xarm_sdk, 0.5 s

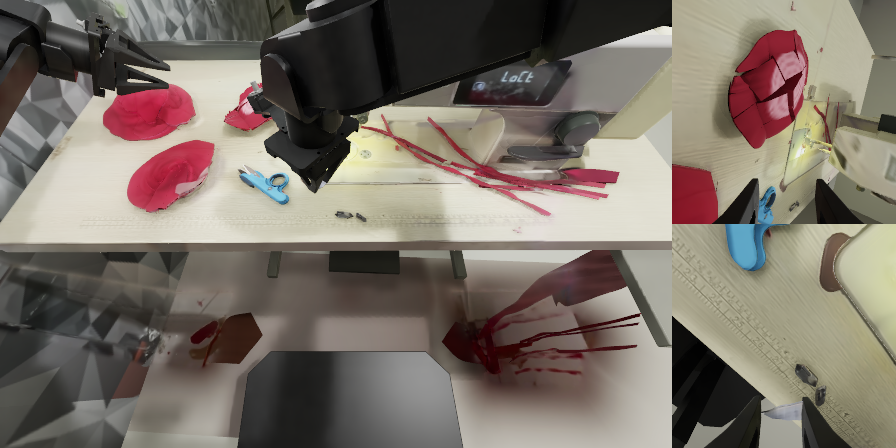R 474 57 88, 0 1 -100, 75 -66 -1, 21. L 681 334 125, 29 -80 -53, 18 -50 85, 30. Base. Camera 219 27 399, 50 1 -86, 0 -100 -1
right.set_servo_cartesian([473.8, 57.4, 87.9, -179.7, -0.1, 48.9])
right.set_gripper_position(183)
left.set_servo_cartesian([681.0, 334.1, 124.5, 122.1, 0.0, 20.0])
left.set_gripper_position(252)
base.move(0.0, 0.0, 0.0)

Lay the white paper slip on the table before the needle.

right.set_servo_cartesian([478.5, 58.8, 44.7, -179.6, 0.1, 48.6])
right.set_gripper_position(97)
left.set_servo_cartesian([681.2, 333.8, 124.4, 122.1, 0.0, 20.0])
left.set_gripper_position(258)
